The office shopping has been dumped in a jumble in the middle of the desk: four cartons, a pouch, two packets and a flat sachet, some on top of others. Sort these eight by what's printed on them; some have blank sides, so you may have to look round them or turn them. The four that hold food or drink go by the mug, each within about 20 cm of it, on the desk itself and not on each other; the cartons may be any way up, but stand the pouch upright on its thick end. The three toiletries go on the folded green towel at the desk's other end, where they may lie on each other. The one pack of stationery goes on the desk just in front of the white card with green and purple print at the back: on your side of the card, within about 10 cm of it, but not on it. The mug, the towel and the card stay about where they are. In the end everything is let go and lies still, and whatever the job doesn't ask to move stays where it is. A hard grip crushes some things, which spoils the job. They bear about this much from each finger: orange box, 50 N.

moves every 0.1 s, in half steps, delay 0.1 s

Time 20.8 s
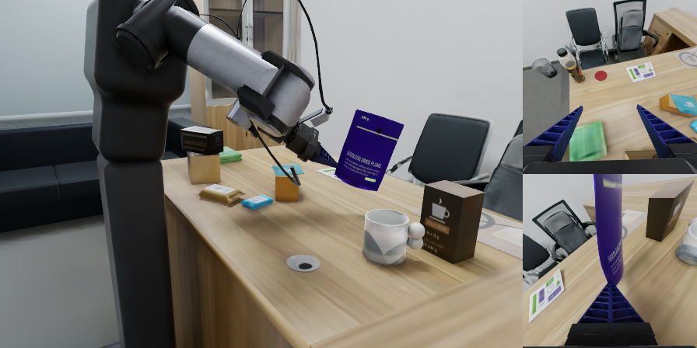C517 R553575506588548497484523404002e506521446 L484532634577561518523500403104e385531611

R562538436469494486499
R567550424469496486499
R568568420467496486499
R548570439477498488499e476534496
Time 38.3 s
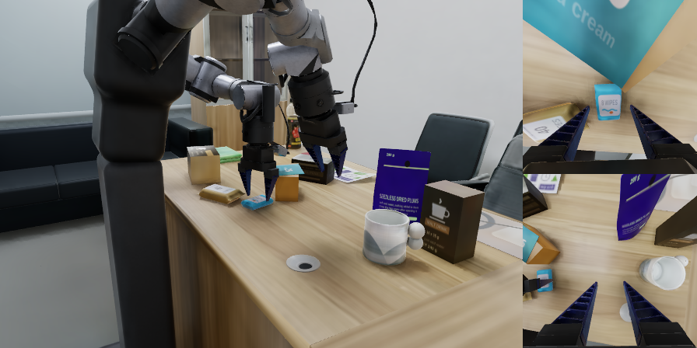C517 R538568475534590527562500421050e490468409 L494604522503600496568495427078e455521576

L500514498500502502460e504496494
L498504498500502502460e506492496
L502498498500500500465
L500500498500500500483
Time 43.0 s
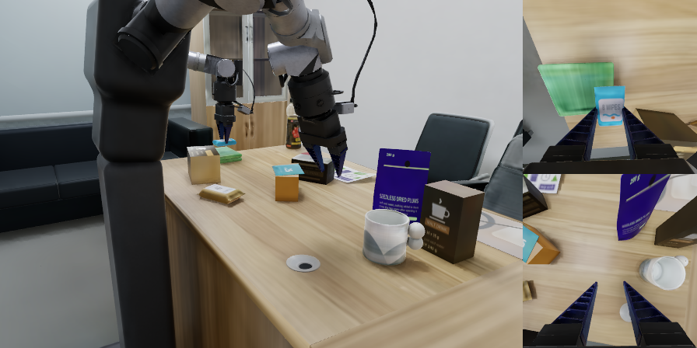C517 R538568475534590527562500421050e490468409 L459589643502600497546496411044e403500626

L493552510
L492538503
L498518502
L498508500
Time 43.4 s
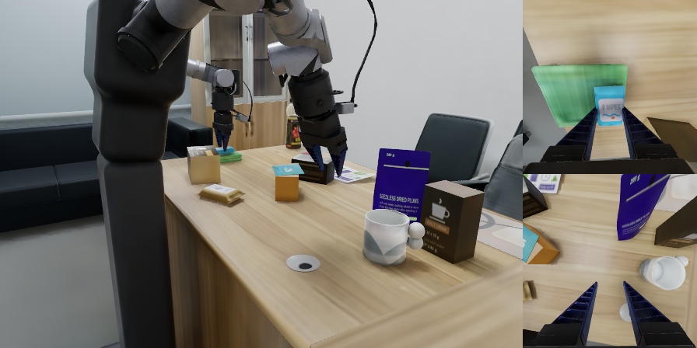C517 R538568475534590527562500421050e490468409 L459597644502600496547496412044e404503626

hold
hold
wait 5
L500500500500502500517
L500500500500502500517
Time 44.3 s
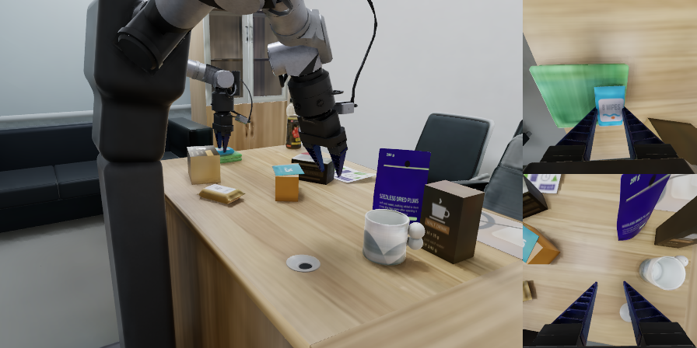C517 R538568475534590527562500421050e490468409 L459597644502600496546496411048e404504626

L500500500500500500512
hold
hold
hold
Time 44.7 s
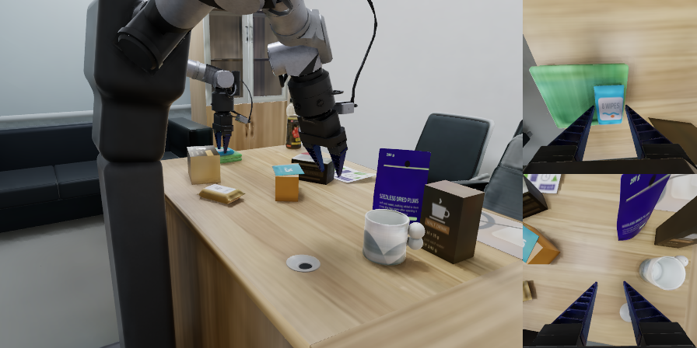C517 R538568475534590527562500421050e490468409 L458597644502600496546496411060e403503626

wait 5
L500474498
L500446496
L516434471500510498500
L528440444500518498500
L540460409500528498500
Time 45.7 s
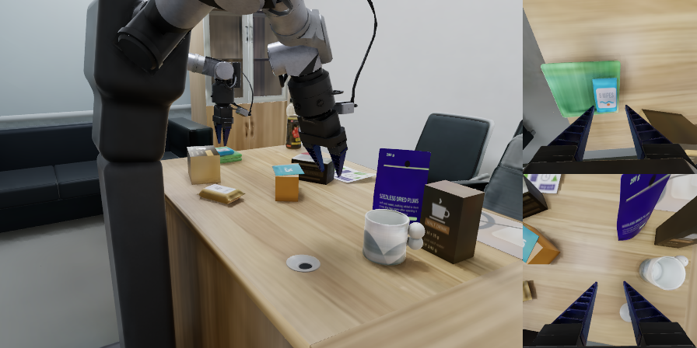C517 R538568475534590527562500421050e490468409 L461587638501600496541496409060e403499626

L546476389502534498500
L547492375500536500500
L544502377500536500500
L534506376502536498500e547540481
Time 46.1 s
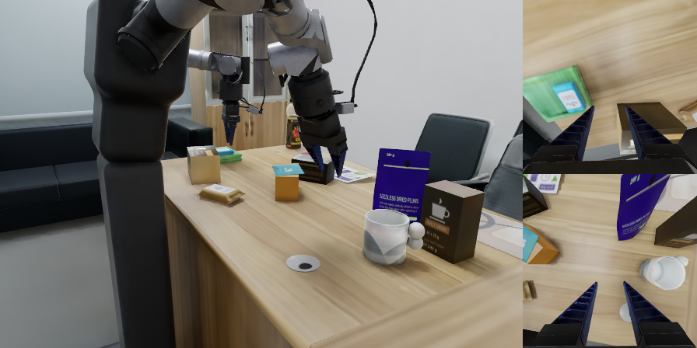C517 R538568475534590527562500421050e490468409 L470584615501600497518497402060e410501625

L525506371502538500500e548544477
L513506367500538500540
L507504370500538498540
L495506369500538500526
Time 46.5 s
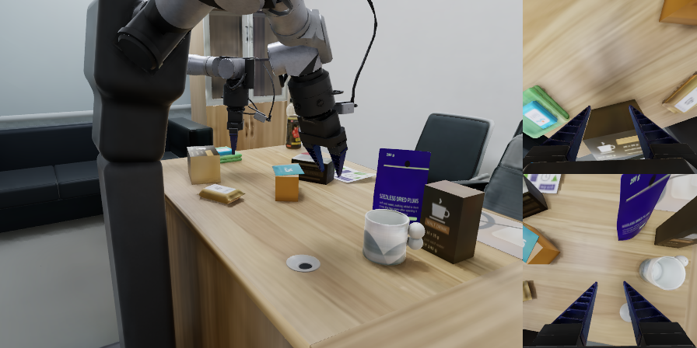C517 R538568475534590527562500421050e490468409 L474586585501600498489498401096e422510618

L491506369502538500507
L485506371502538500500
L481506372500538500500
L476506374500536500500
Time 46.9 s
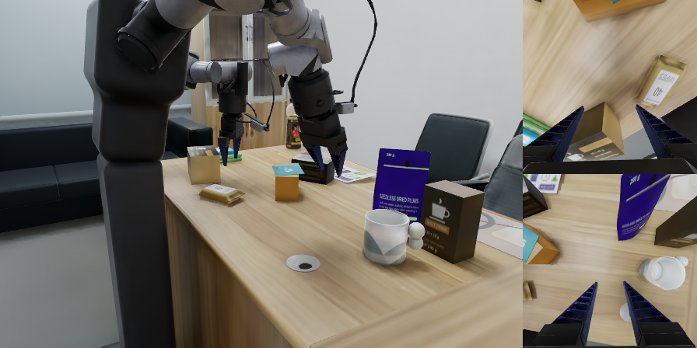C517 R538568475534590527562500421050e490468409 L471587561500600499466499406100e434514610

L474506374502536500500e577502431
L475506390502532500500e573488435
L478504412502528500500
L487502455502514502500
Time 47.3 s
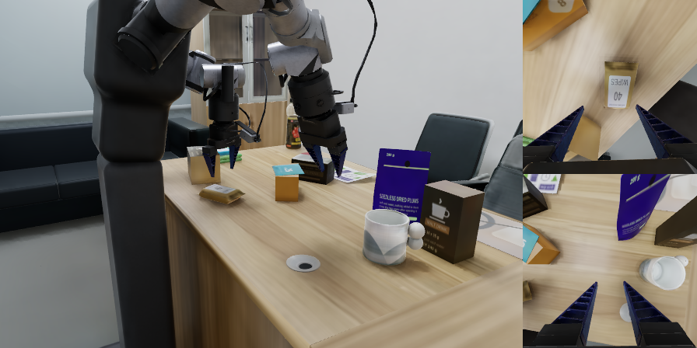C517 R538568475534590527562500421050e490468409 L466589538500600499446500416100e445516599

L497500490
L500500504
hold
hold
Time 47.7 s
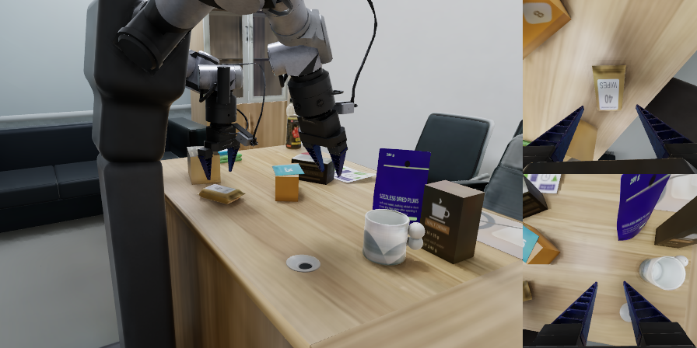C517 R538568475534590527562500421050e490468409 L466589536500600500445500417100e448517595

L504526502
L510552505500502500500
L504568504
L500570502
L496552500e492514495
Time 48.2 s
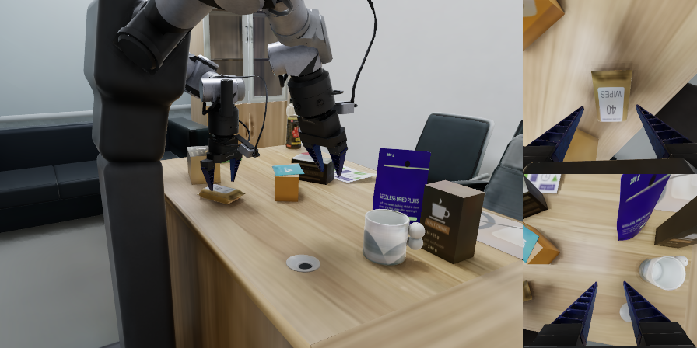C517 R538568475534590527562500421050e490468409 L468601537500600500444500417100e446520594

L498534502
L502516500500500498460
L500506500500500500460
L498500498498500500466
